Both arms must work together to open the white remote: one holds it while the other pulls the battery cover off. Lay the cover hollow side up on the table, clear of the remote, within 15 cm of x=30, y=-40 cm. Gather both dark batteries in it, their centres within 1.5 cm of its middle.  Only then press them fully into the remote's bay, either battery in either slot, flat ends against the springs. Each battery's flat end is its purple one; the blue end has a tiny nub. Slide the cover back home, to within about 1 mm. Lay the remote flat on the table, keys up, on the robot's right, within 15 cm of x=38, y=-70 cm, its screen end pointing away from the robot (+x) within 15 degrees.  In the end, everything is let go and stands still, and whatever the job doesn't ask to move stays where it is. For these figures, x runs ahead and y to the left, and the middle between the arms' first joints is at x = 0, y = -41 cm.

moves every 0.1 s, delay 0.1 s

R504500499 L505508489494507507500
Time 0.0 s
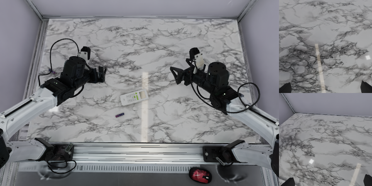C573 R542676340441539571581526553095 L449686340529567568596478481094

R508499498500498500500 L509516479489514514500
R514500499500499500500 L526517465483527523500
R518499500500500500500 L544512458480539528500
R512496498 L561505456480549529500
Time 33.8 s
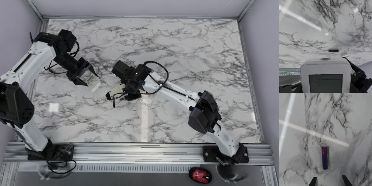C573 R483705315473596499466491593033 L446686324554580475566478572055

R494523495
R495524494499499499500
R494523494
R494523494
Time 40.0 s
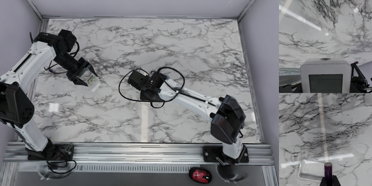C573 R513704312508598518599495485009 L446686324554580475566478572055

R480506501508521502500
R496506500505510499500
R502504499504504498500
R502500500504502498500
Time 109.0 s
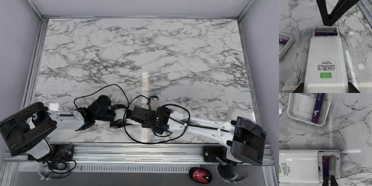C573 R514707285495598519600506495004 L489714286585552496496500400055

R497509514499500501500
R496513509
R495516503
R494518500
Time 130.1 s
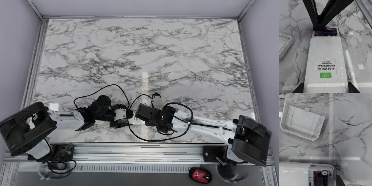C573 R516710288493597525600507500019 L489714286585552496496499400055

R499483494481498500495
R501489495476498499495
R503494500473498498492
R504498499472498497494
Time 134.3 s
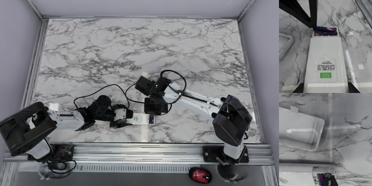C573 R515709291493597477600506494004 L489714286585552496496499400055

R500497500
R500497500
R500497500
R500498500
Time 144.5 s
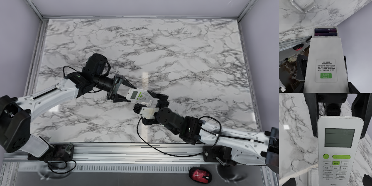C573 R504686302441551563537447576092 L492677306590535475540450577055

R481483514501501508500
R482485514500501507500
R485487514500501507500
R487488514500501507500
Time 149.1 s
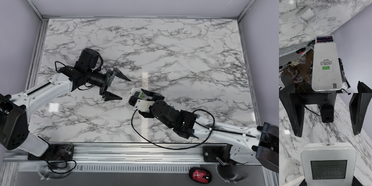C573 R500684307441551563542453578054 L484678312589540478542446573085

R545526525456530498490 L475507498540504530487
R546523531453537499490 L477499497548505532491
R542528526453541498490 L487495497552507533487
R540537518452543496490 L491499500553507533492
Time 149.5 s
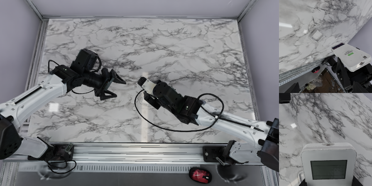C573 R510686318457570557565480573054 L479679311576564495557436551071

R537541509454545495490 L496506504553506533487
R535538504456547494490 L499510507553504533492
R530535498459550493490 L506517507554504532487
R527532494461552492490 L511522506554503532492
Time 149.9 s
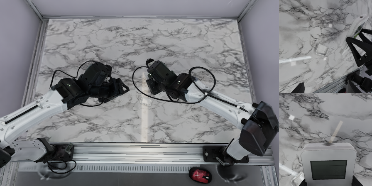C573 R516693328478589541590503543054 L483678307558578524577438513057

R523531489463553490490 L518527505555502531487
R521530486464553488490 L524530506555501530492
R515526488470548489490 L529540503553500530486
R511522490474542490490 L531543500552499530491
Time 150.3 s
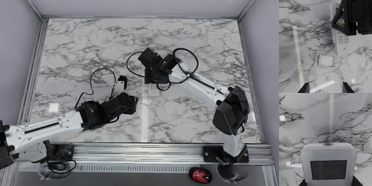C573 R516700332495598521600506496054 L493687302543572555590461479042

R510519491482530493490 L527539499544499524485
R508517493488519496490 L523533498536499518490
R512518489491511496490 L514520503524499509488
R511518489493505497490 L509511506516498502494
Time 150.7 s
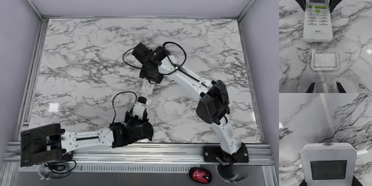C573 R513705335500599511595504469054 L504706297532558575593494464026

R512517488493503496490 L503506508510497499500
R515518486492502495490 L499509507507497500500
R515515486492502495490 L494512506506497503500
R515514487493502495490 L491513505505497505500
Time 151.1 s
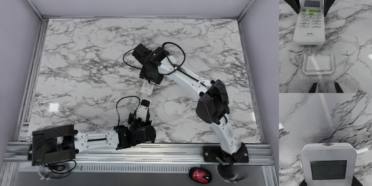C573 R513706334500600510595504468054 L507709297533552578593494464021

R514513487493502495490 L489510504505498505500
R514512488493502495490 L489506505505498505500
R514511488493502495490 L489505504505498505500
R514511488493502495490 L487506504505497506500
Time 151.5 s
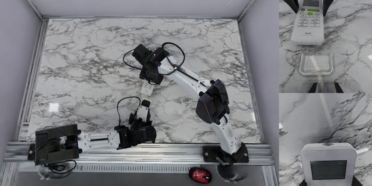C573 R513707334500600509595503467054 L508710298534552579593494464021

R513510489494502495490 L487507503504497506500
R511508490495502496490 L486507504504497506500
R507504493496501497490 L487508503504498506500
R504502495497500498490 L490507502503498505500
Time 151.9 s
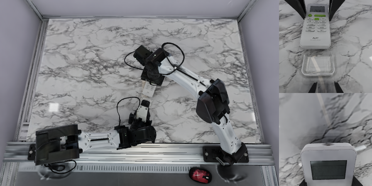C573 R515709333502600506594500466054 L506711298532551580594496465021

R502500498 L494504501502499503500
hold
R499498501
R498497502
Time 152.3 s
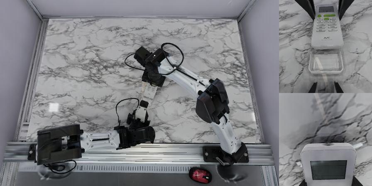C573 R517710331505600503594497465054 L504712299529550582594501466021

R497497502 L501499499
R497497502 L501499499
R497497502 L501499499
R498497502 L502498499
R498498502 L502498499
R499499501 L502498499
L502498499
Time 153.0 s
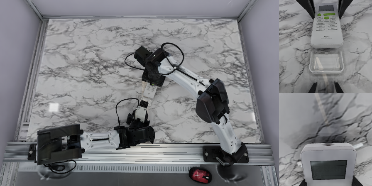C573 R516710331504600503594497465054 L504712299529550582594501467021

L502498499
L502498500
R498502500500500501490 L502499500
R497504500498499502490 L503500501
R497506500497499503490 L504502503
R497509501497499504490 L505503505
R498509502498499503490 L504503505
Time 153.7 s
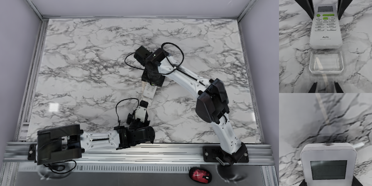C573 R516710331503600502594498465054 L504712299529550582594501466021

R499509503 L505505506
R500511502 L505507507
R501512500 L504508507
R502512498498499499490 L504508508
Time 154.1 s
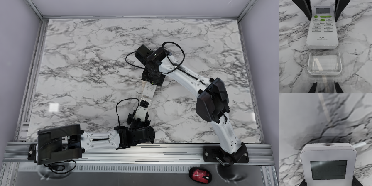C573 R515710332500600502594501465054 L505712299530549582594500466021

R504512497 L503506508
R504511497 L503505508
R503509497 L503505507
R503508497 L503505506
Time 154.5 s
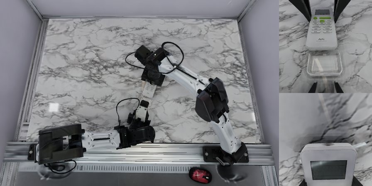C573 R515712332500600501594500465054 L505713300530549582594500466021

R503508497 L503506506
R503507497 L503505506
R503506498 L503504506
R502504499 L504501504
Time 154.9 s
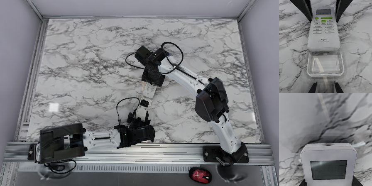C573 R516713332501600500594499466054 L505714300529550582594501466021

R500502500 L503500501
hold
hold
hold
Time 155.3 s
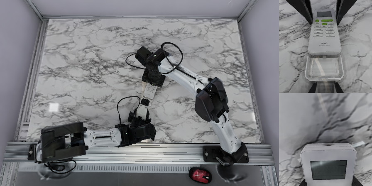C573 R516713331501600500594499466054 L505714301530550581594500466021

hold
L501500500
L501501502
L502501505
L502501508
L502501510499499501500
L501501512
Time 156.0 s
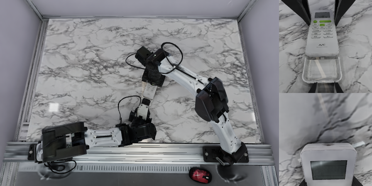C573 R516713332501600500594499466054 L507714302530550581594500465021

L501501512
L500502511
L498503508
L499503507
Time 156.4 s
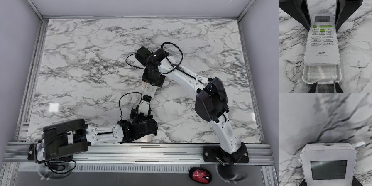C573 R516713332501600500594499466054 L508714306530550581594499466021

L499502507
L500501507
R500500501501501500490 L499501508
R500501502503501500490 L498500507
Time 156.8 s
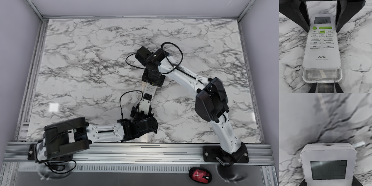C573 R516713332501600500594499466054 L508714307529550581594499466021

R500502501 L498501505
R502503499 L498500503
R503503499 L499500502
R503503499 L499500502
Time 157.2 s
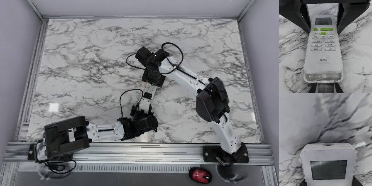C573 R516714332500600501594500466054 L508714308529551581594500466021

R503503500 L499500502
R504503500 L498501502
R504502500 L498501501
R503503500
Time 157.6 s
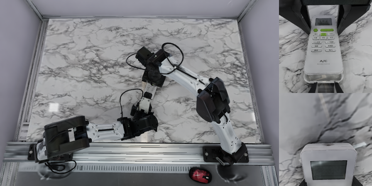C573 R516714332500600501594501466054 L508714309529551581594500466021

R503502500
R504502500
R503502499
R503502499
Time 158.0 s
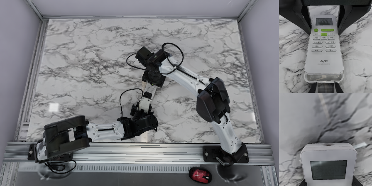C573 R516714332500600502594501466054 L508714309529551581594500466021

R503502499
R503502499
R503502499
R502502499 L500501501
R502503499
R502503499 L501501503
R502504499 L501501505
R501503498 L502501507
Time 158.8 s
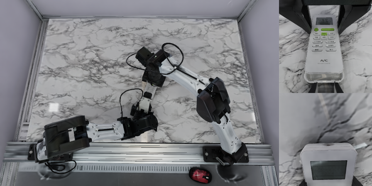C573 R516714332500600503594501465054 L508714309529551581594500466021

R501503498 L502501509
R501503498 L502501509
R501503497 L502501509
R501503497 L502501511
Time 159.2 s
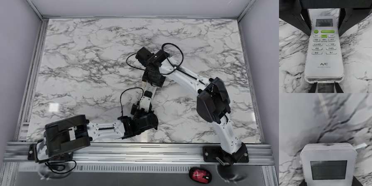C573 R516714332500600503594501465054 L508714310529551581594501466021

R501503496 L502500512
R500503496 L502500510
R500504496 L501500510
R500504496 L501500509
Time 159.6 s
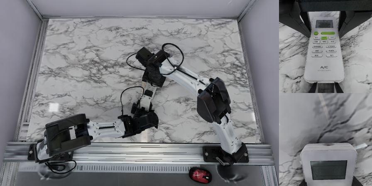C573 R516714332500600503594501465054 L509714311529551581594501466021

R500503496 L501500509
R500504496 L501500509
R500504496 L501501509
R500504495 L501500509
R499504494 L500500507
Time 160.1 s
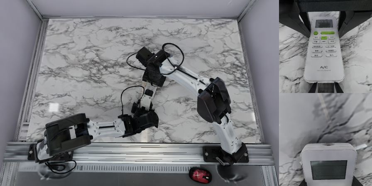C573 R517714333500600504594501465054 L509714312529551581594501465021

R498504493498499499490 L498499504501499498500
R498504493497499498490 L496499501501498497500
R499503494497499498490 L495498498501498497500
R499503494497499498490 L494498495501498497500
R499502495497499499490 L493498492501498497500
R499502495497499499490 L492498490501498498500
R499502496498499499490 L491499487
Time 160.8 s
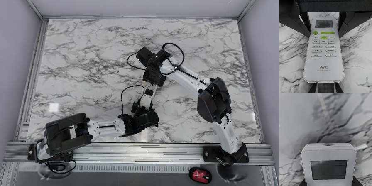C573 R517714333500600505594501465054 L509714312530551581594501465021

R499502496 L491499485501499499500
R499502496 L491500485
R499502497 L490500487
R499502496 L490500487
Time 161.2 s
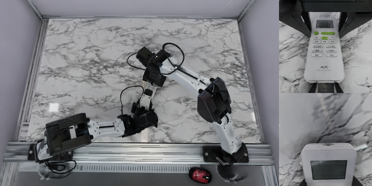C573 R517714333500600505594501465054 L509714312530550581594499466021

R499502497 L490500487
R499502497 L490500487
R499501497 L492500488
R499501497 L495500491
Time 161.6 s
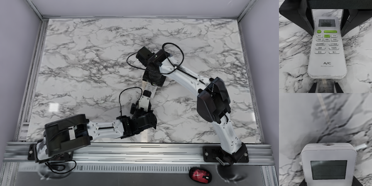C573 R517714333501600504594500465054 L508714311529549582594499467021

R499501497 L498499495
R499501497 L499500498
R499501497
R499501498
